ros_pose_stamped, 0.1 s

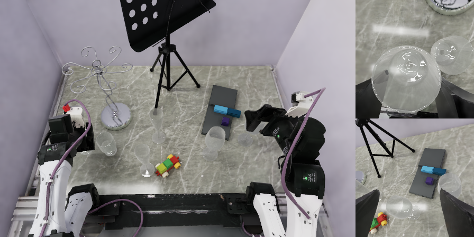R 206 -275 359, 97 13 -20, 7 -95 -29, 90. L 209 346 161, 66 11 -74, 9 -99 -7, 68. Camera -180 5 966, 52 -3 -85, -2 -100 2
right_pose: {position: {x: 0.2062, y: -0.2754, z: 0.3586}, orientation: {x: -0.772, y: 0.066, z: -0.617, w: 0.137}}
right_gripper: {position: 0.0898}
left_pose: {position: {x: 0.2095, y: 0.3459, z: 0.1606}, orientation: {x: -0.933, y: -0.031, z: -0.356, w: 0.048}}
left_gripper: {position: 0.0677}

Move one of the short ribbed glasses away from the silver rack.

right_pose: {position: {x: 0.2062, y: -0.2754, z: 0.3588}, orientation: {x: -0.772, y: 0.066, z: -0.617, w: 0.137}}
left_pose: {position: {x: 0.1614, y: 0.3171, z: 0.1406}, orientation: {x: -0.948, y: -0.052, z: -0.310, w: 0.049}}
left_gripper: {position: 0.0489}
